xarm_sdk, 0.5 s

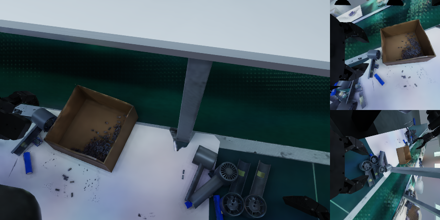R 206 -442 126, 39 62 -68, 84 -55 -2, 82. L 354 265 129, 39 5 -92, -87 36 -35, 82. Camera 120 -183 770, 45 8 -89, 17 -99 0
right.set_servo_cartesian([206.4, -442.1, 126.2, -178.6, -46.8, 55.8])
right.set_gripper_position(645)
left.set_servo_cartesian([353.5, 264.9, 128.8, -159.5, 10.3, -108.5])
left.set_gripper_position(646)

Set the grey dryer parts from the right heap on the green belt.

right.set_servo_cartesian([219.2, -427.9, 98.3, -180.5, -50.5, 61.7])
left.set_servo_cartesian([358.7, 266.3, 114.2, -156.7, 7.0, -110.3])
left.set_gripper_position(645)
